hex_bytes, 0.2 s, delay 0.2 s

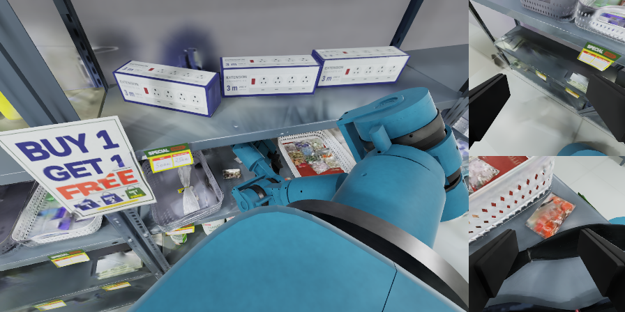R 177 710 597, 63 75 -22, -39 6 -92, 55. L -563 655 37, -59 62 52, 66 0 75, 72. Base. Head -49 46. Camera 772, 0 72 69, 100 0 0

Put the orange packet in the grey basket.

8227EB8457587EC87F3A2800800800800800800000804801803800800
